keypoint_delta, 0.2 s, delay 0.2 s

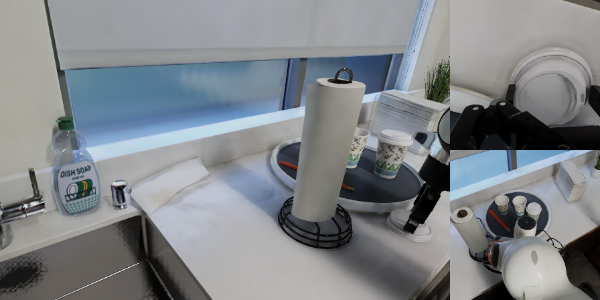R 448 396 531, -11 99 9, -65 0 -76, 76. Camera 416, 2 41 91, 100 -5 0

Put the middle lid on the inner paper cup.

R495453519493501491507501508
